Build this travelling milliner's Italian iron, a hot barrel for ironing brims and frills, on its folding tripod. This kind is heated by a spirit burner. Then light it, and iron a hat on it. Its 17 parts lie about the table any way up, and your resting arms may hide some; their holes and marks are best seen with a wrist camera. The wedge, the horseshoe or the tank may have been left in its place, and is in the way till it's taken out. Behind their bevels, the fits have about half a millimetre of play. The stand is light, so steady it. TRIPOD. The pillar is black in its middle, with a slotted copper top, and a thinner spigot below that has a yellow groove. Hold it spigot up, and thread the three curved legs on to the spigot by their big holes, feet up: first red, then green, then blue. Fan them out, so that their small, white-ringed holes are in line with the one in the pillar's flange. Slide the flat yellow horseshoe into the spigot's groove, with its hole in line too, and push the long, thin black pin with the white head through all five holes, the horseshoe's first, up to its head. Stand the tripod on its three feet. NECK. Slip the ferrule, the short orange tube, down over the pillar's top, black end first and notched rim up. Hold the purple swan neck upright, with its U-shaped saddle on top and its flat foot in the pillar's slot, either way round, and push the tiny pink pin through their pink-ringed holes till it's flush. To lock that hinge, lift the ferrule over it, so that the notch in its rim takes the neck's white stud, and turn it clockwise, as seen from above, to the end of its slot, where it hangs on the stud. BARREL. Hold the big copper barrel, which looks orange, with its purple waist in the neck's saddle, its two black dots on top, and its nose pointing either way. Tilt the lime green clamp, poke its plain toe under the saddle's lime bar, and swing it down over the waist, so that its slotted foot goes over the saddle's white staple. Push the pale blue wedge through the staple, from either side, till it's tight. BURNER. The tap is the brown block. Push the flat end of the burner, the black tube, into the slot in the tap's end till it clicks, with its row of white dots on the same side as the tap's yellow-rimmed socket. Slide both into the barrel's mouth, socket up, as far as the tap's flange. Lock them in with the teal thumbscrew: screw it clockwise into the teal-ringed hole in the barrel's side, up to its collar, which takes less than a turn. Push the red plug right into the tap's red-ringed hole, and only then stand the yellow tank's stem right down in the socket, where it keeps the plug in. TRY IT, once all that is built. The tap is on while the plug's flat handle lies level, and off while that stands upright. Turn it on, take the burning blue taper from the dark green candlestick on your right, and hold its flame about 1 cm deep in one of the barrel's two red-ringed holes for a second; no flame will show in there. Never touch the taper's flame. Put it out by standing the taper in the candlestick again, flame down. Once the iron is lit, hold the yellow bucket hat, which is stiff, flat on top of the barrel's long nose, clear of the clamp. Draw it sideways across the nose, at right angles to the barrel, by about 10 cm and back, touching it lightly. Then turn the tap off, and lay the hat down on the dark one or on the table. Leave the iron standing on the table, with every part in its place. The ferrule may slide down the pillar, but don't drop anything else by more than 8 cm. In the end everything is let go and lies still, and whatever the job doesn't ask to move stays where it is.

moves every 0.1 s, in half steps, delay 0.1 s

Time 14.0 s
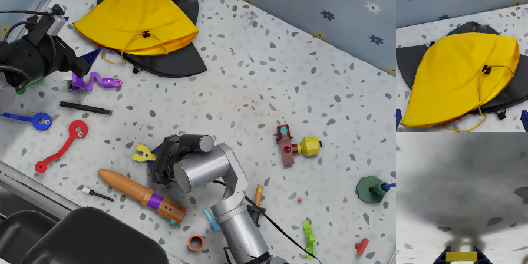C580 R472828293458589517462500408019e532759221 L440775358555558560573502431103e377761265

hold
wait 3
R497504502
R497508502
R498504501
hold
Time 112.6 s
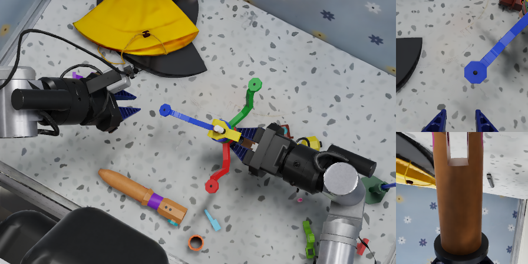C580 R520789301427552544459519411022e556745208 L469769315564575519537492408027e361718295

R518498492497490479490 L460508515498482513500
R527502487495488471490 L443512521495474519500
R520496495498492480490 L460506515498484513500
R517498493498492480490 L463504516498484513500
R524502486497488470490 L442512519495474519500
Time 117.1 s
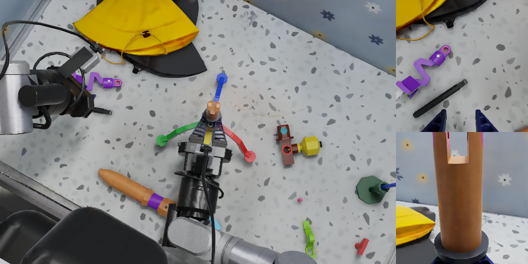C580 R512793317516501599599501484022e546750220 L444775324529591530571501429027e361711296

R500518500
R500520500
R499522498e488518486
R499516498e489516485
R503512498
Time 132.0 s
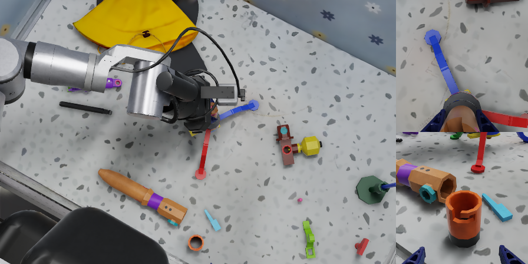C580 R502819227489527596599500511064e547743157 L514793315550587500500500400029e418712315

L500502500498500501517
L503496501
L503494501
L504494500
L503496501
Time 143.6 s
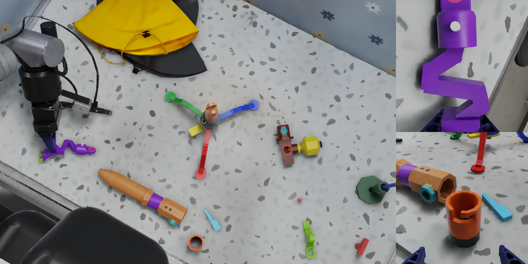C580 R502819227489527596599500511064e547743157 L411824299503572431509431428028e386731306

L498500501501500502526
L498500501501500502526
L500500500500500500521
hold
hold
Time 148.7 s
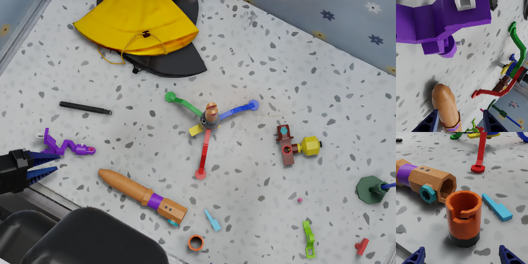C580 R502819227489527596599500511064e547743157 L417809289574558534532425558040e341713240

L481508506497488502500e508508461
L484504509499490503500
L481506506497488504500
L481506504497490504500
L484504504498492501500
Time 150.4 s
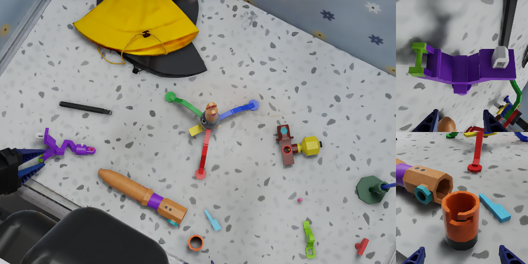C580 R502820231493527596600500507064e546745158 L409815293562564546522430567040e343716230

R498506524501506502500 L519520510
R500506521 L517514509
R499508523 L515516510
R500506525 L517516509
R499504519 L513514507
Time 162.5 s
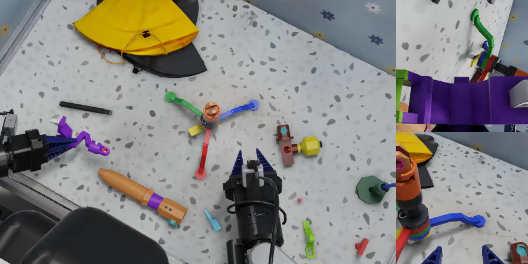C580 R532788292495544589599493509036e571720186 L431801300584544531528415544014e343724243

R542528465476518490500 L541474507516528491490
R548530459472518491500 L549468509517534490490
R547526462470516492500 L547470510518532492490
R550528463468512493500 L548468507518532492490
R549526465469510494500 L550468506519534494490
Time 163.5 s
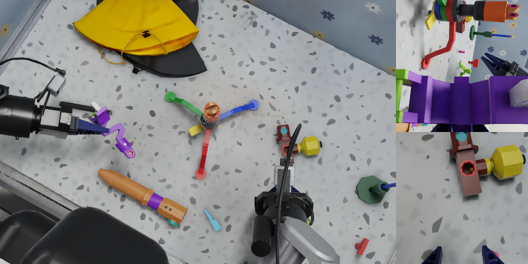C580 R554804271513586550599488495036e574705193 L454787304595531492531405497014e350731270

R555526467470496512500 L551466508524528502490
R557526466472496516500 L551464505525528504490
R556524469472496516500e501504513 L551464505528528505490
R537514484484500509500e500510509 L551464505528528505490e534492552
R513504499 L550464504529526507490e536490551
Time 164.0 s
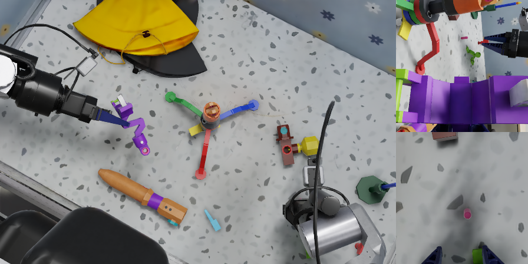C580 R566811262499597525600501501036e574701196 L466779306589539477531411468014e357729285

L553462505531524506490
L551464505532522507490
L551464505533520509490
L551462505533518509490
L551462505534516508490
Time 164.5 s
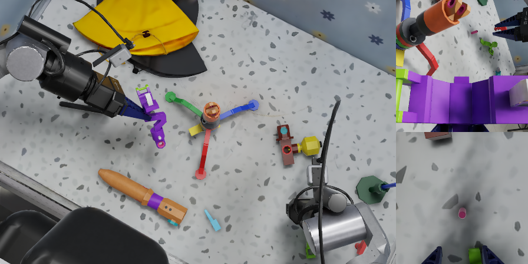C580 R567811262498597525600502500036e574702196 L479772308580554473529426439014e367724298

L551464505534514508490
L551464505536512507490
L552464503537510509490
L553462500536508507490
L554462502538508506490
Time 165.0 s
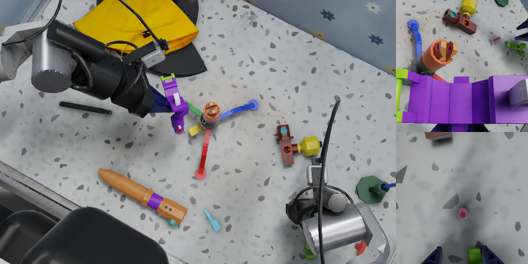C580 R567811262498597525600502501036e574702196 L491764312572568487528453416014e378717308

L550464504536504507490
L549464502535502505490
L530478497522504502490
L525482495519502501490
L528482505523498503490
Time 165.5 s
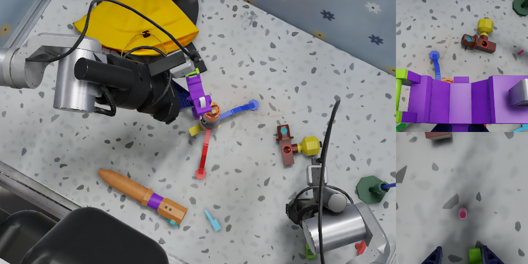C580 R567811262498597525600502501036e574702196 L502757314569572505529479407014e391713313

L532476496523502503490
L518486499514502501490
L512500498510502501490e519510501
L512510500508500502490e519516501
L511510496505500502490
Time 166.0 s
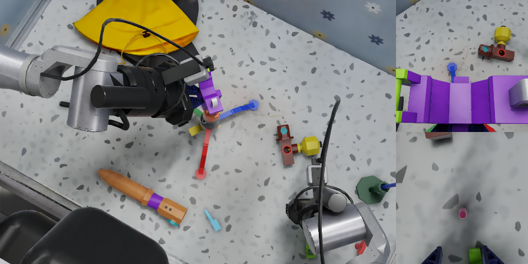C580 R567811262498597525600502501036e574702196 L507754315567572516530494405014e399712315

L506510499505500502490
L506510499507500501490
L508508498507500501490
L507508496504502500490
L506504499
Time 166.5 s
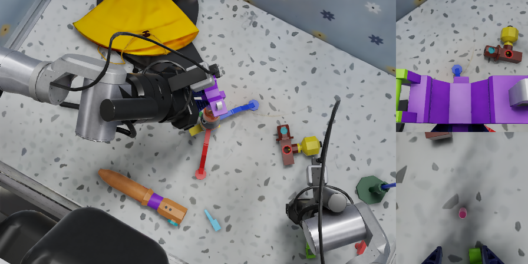C580 R567811262498597525600502501036e574702196 L509757315566572521530499405014e402715315

L503502498
hold
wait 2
R501526506
R501546513
R500548509
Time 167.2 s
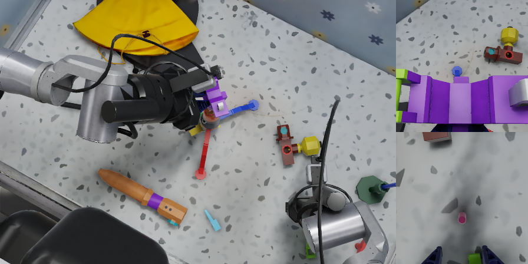C580 R567814263498597525600502501036e574704197 L510758315567572521530500405014e402715315

R503526505
R502522503
R501524506
R499524503
R502518503
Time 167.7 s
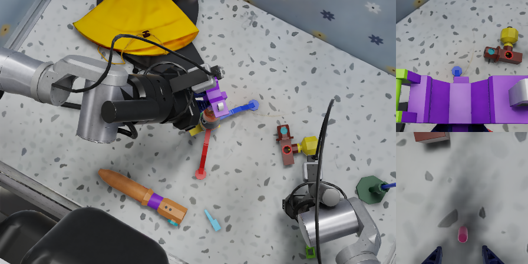C580 R567822265498597525600502501036e573709201 L510758315567572521530500405014e402715315

R502516503
R499514503
R499514503
R501512502
R501512502
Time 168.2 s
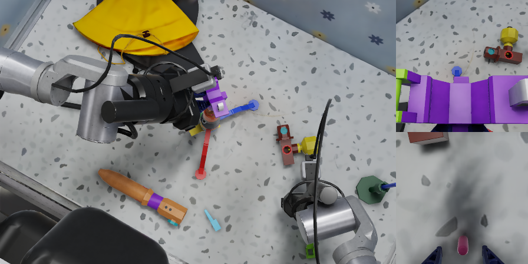C580 R567826266498597525600502501036e572712203 L510758315567572521530500405014e402715315

R500508500499500498465
R500502500499500498465
R500500500500500500480
R500500500500500500493
R500500500500500500493
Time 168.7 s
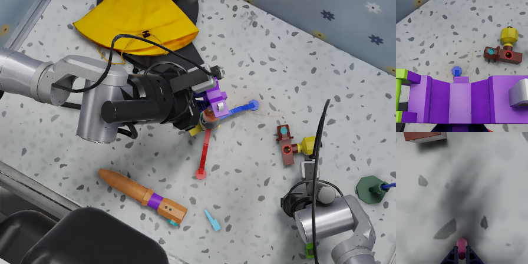C580 R567827266499597524600501501008e572712204 L510758315567572521530500405014e402715315

R500500500500500500493
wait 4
R504454503501498497493
R507408505502494495493
R521424518506484485493
R531464522508476477493
R535488517504474475493
R538496518504474475493
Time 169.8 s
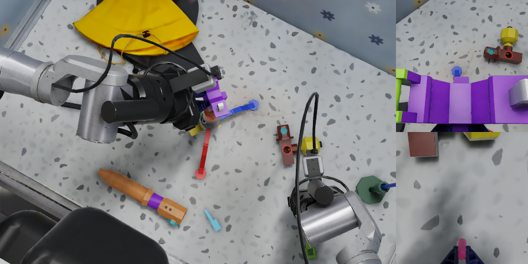C580 R573814269508596528598488513008e573705201 L510758315567572521530500405014e402715315

R532500521506474474493
R530500520506474474493
R525500520505474476493
R525500520505474476493
R520496523505472476493
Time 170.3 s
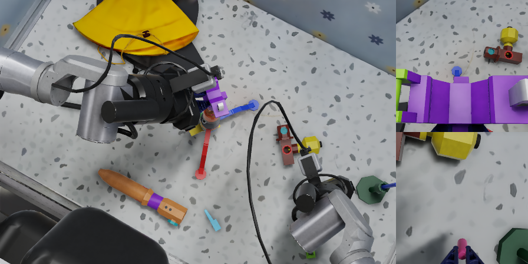C580 R582813275524590537586463535008e573706202 L510758315567572521530500405014e402715315

R514494524505472476493
R511492528505472476493
R509492527505474476493
R507488528505474476493
R502488529505472476493
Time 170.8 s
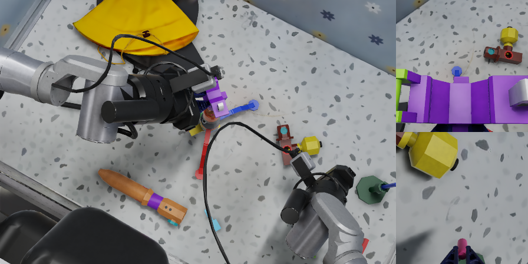C580 R587809284533580551561441553008e573709203 L510758315567572521530500405014e402715315

R499486531505472476493
R493488529505472476493
R489486529506472478493
R485486527506472478493
R480484530506472478493
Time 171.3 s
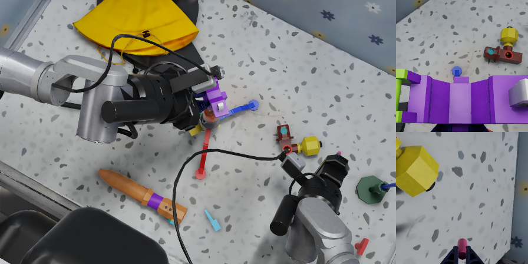C580 R586805292535569563534428561008e572711203 L510758315567572521530500405014e402715315

R477484529506472478493
R475482528508472477493
R470484528506472478493
R464484525506472478493
R462480526509470479493
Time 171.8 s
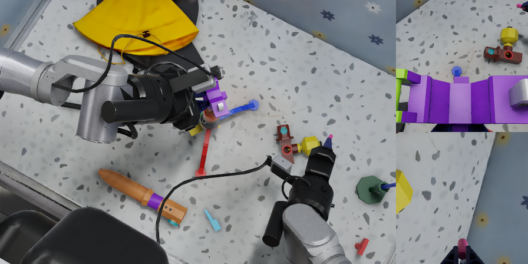C580 R579799301530557576501420560008e572714203 L510758315567572521530500404014e402715315

R459484521507470480493
R456484520506472478493
R451484519509472479493
R447484516509470479493e497518490
R446486510507472480493
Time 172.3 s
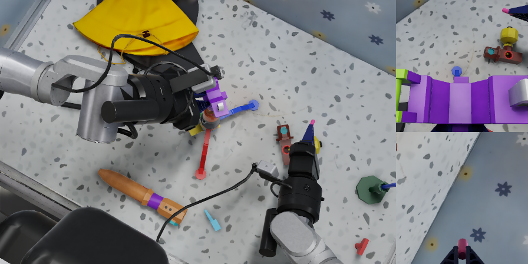C580 R567793307517545587468419549008e571717202 L510758315567572521530500404014e402715315

R444484511510472481493
R439484509510470481493
R438488505508472482493
R436488501510472481493
R433490499510470481493
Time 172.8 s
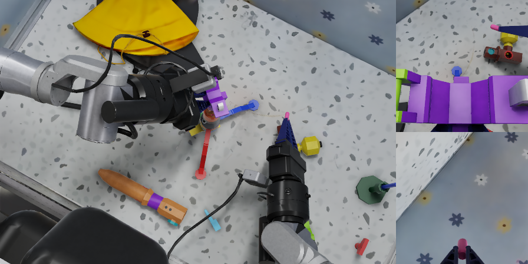C580 R551788310500535594443423529008e571720201 L510758315567572521530500404014e402715315

R434492493510470481493
R433490492512470480493
R433494487510472481493
R432494485511472482493
R457496490506484490493
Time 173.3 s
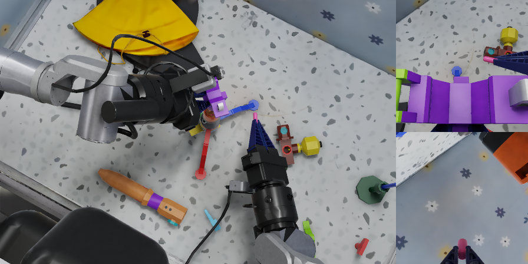C580 R533785308479527594425434502008e570722202 L510758315567572521530500404014e402715315

R465498490504486491493
R454494487508480486493
R455496489508482489493
R476498495503492494493
R482498496503492494493e498508492
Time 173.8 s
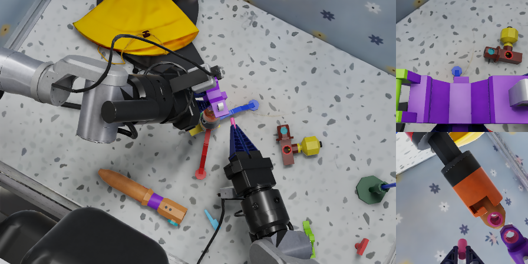C580 R522784305468524592419442487008e570723202 L510758315567572521530500404014e402715315

R476496495504490495493e498508492
R481498495504492495493
R482498496503494496493
R486500496503494496493
R486498496503494496493
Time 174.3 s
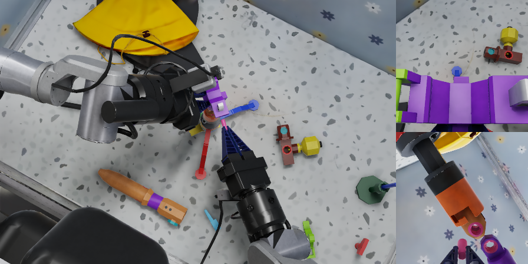C580 R517783304462522590418446479008e570724202 L510758315567572521530500404014e402715315

R489498497503496496493
R486498496503494496493
R486498496501494497493
R493500499
R498498501
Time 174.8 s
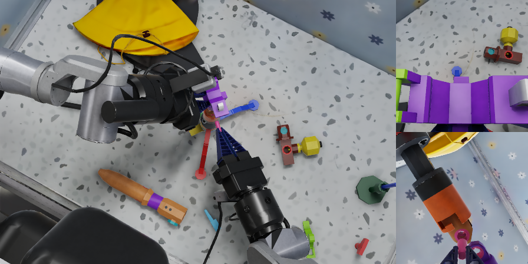C580 R514783303459522589418449475008e570724203 L510758315567572521530500404014e402715315

hold
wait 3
L501502502503498501490
L503504501
L502504499
hold
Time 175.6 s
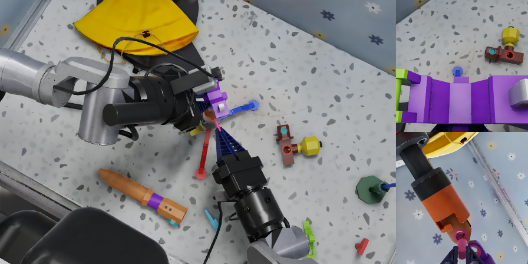C580 R513783303459522588418449474008e570723203 L510758314566572521530501405014e403716315

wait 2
L501506502
L501510502
L500512500
L498512501
L498514501
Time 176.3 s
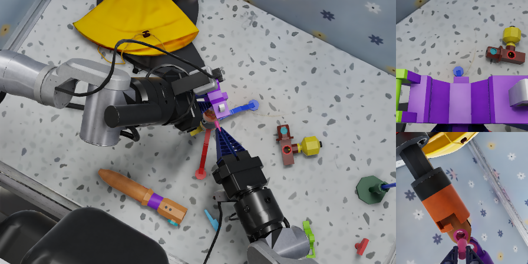C580 R513783303459522588418449474008e570723203 L511760315566571522530501405014e403716315

L498512501
L500512500
L500514500
L498514501
L498512501
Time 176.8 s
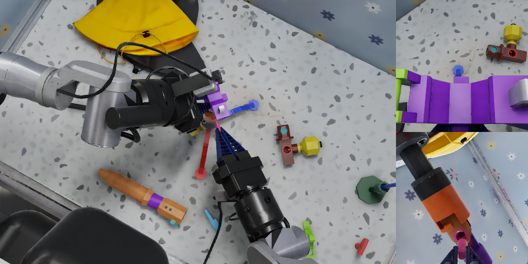C580 R513783303459522588418449474008e570723203 L510762315566571522530501405014e403718314

L500512500
L500512500
L498508501
L498504501
hold
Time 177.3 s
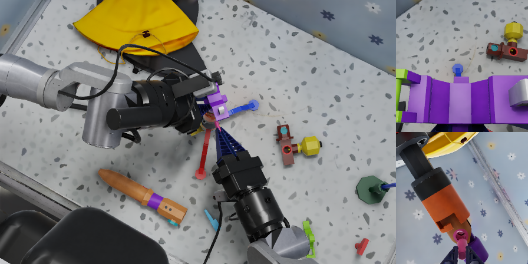C580 R513783303459522588418449474008e569724203 L510764315566571522530501405014e403719314

hold
R498502505502500499493
R499502510
R498502513503498498493
R496500514
R499500510
R498500505
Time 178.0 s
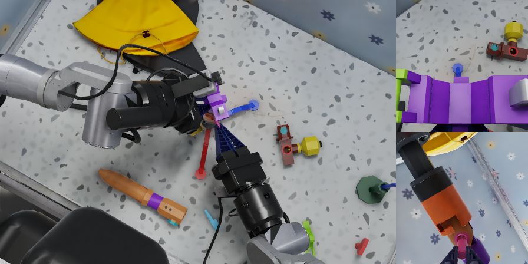C580 R513783306458521588417451473008e569725205 L510765315566572522530501405014e403719314

hold
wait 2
R497502504
R496500509
R498500508
R496500509
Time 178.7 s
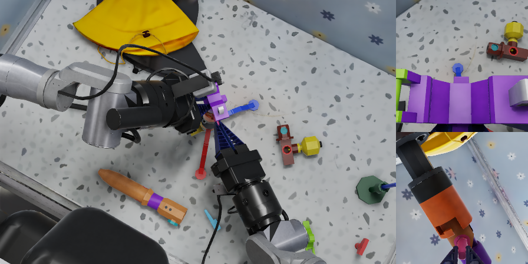C580 R513783307458521588417450473008e568725206 L510765315566572522530501405014e403719314

R495500512
R496500509
R498500508
R497500511
R498500508
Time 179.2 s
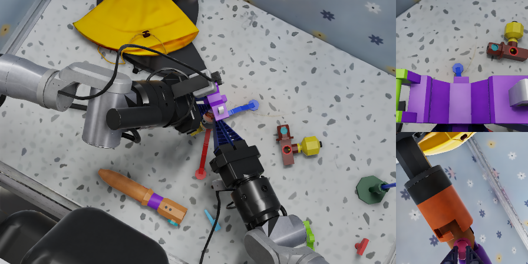C580 R512783310458521588418450473008e568726207 L510765315566572522530501405014e403719314

hold
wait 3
R498500501500500500514 L500498500
R498500501500500500510 L500496500
R500500500500500500506
hold
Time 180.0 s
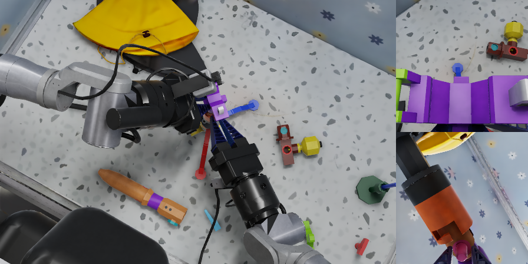C580 R511783311458521588418450473018e568726208 L510765315566572522530501405014e402719314

R502502492
R504502486
R503504485
R503504485
R503504485
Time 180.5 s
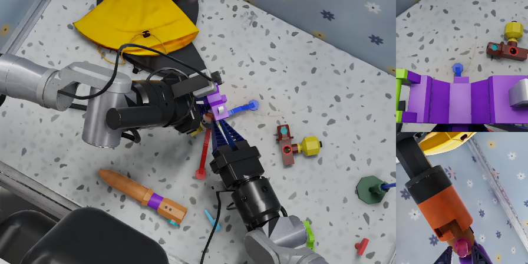C580 R512783309458521588417451473018e568726207 L510764315566572522530501405014e403719314

R503504485
R501502490
R502502495500500500483
R501502497500500500482
R501502497500500500495
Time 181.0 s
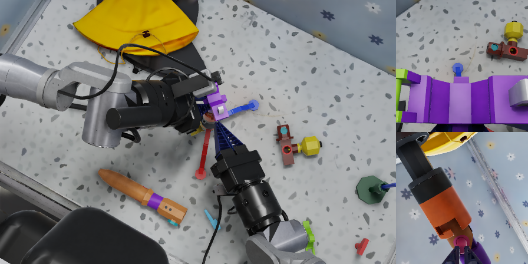C580 R512783307458521588417451472000e568725205 L510764315566572522530501405014e403719314

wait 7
R498500505
R496500509
R495500512
R494498515
R494498515
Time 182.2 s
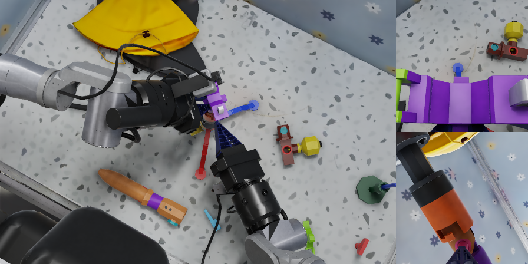C580 R512784308458521588417451473000e568726206 L510764315566572522530501405014e403719314

R494496515
R495496516
R495494516
R495494516
R496492518
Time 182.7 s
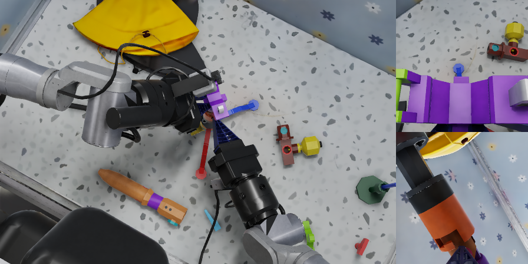C580 R511785310458522588417451473000e567727208 L510764315566572522531501405014e403719314

R496492514
R499492510 L500502496
R499492507 L501502493
R499492507 L501502493
R499492507 L502502495
R499492507 L502502495
R499492507 L502502495
R499492507 L502502495
R503492498 L502502495
R505492493 L502504495
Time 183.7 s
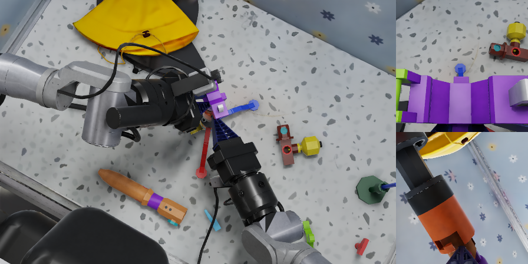C580 R511785311458522588417451473000e567727209 L510764315566571523531502405014e402719314

R506492490 L501504497
R503492496 L497504502
R503492496 L496504505
R505492493 L497504504
R506494490 L497504504
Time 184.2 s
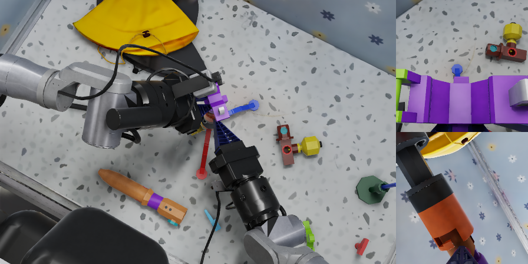C580 R512784309458522588417451473000e568726207 L511764314567571522530501405014e403719314

R504494491 L497502504
R502494495
R500496500
hold
hold
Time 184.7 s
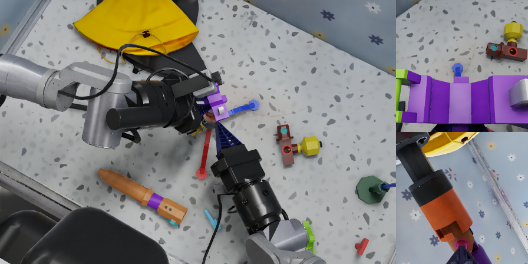C580 R512784307458521588417451473000e568725206 L510764315566571522530501405014e403719314

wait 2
R498498505
R496498509
R496498514
R495496516
R495494516
R497494515
